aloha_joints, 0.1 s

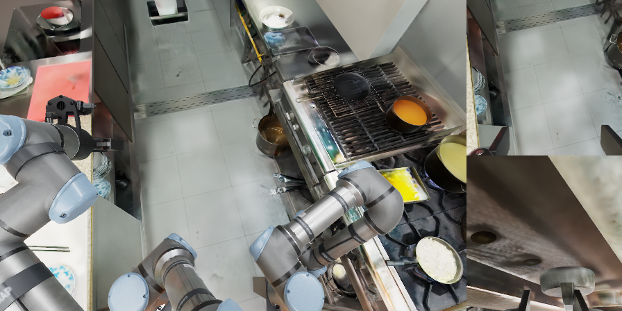R joints 35 -4 135 -262 -144 -24, 130 -585 -140, -44 -78 -44, -56 -15 82, 44. L joints -44 -54 -110 -87 71 41, 373 315 424, 46 -1 -89, 2 -100 2, 87. Camera 46 -31 1006, 46 -2 -89, 0 -100 2
[-0.768, -0.944, -1.917, -1.512, 1.233, 0.715, 0.99, 0.603, -0.077, 2.355, -4.576, -2.512, -0.419, 0.51]

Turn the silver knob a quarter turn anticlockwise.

[-0.768, -0.944, -1.917, -1.512, 1.233, 0.715, 0.99, 0.637, -0.081, 2.339, -4.524, -2.535, -0.376, 0.50]
